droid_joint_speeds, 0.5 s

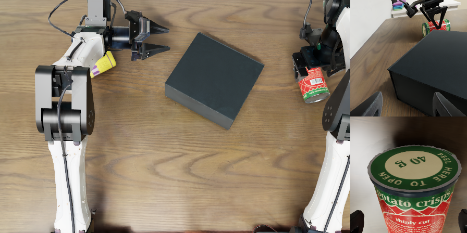R joints -10 142 127 -84 2 -19, 436 -339 63, -16 -2 -99, 18 -98 -1, 87. L joints -3 144 108 -19 80 64, 517 59 116, 5 -99 -15, -99 -3 -13, 46. Camera 22 39 913, 33 0 -94, -1 -100 0

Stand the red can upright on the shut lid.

[0.00, -0.03, -0.22, 0.19, 0.00, 0.00, 0.03, 0.08, -0.15, -0.14, -0.11, -0.14, -0.58, 0.33]
